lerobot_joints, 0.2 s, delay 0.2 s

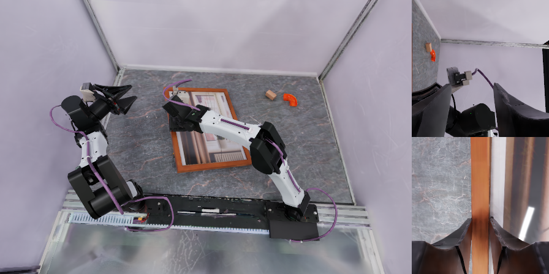R joints 60 130 114 -33 16 45, 310 189 121, 54 41 -74, 26 -91 -31, 20. L joints 34 70 39 27 63 -90, 333 329 299, 87 -49 -3, 5 4 100, 50. Camera -166 33 910, 48 2 -88, 6 -100 1
{"right_j1.pos": 59.6, "right_j2.pos": 130.5, "right_j3.pos": 113.7, "right_j4.pos": -33.1, "right_j5.pos": 15.7, "right_j6.pos": 44.8, "right_grip.pos": 24, "left_j1.pos": 34.5, "left_j2.pos": 69.8, "left_j3.pos": 38.6, "left_j4.pos": 27.3, "left_j5.pos": 63.4, "left_j6.pos": -89.5, "left_grip.pos": 60}

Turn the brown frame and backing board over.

{"right_j1.pos": 61.7, "right_j2.pos": 130.3, "right_j3.pos": 127.6, "right_j4.pos": -39.0, "right_j5.pos": 18.9, "right_j6.pos": 56.6, "right_grip.pos": 0, "left_j1.pos": 34.8, "left_j2.pos": 68.7, "left_j3.pos": 38.5, "left_j4.pos": 29.0, "left_j5.pos": 62.9, "left_j6.pos": -89.8, "left_grip.pos": 58}
